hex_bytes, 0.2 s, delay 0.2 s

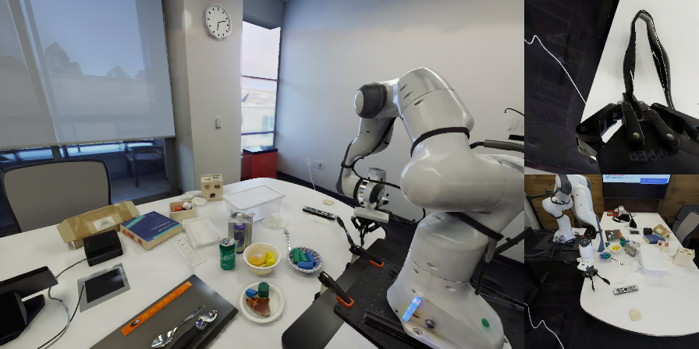R 516 607 878, 2 100 2, -90 1 44, 8. Camera 657, 1 34 94, 100 -4 0

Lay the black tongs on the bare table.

7E77EB84880D7FE7F6FF9
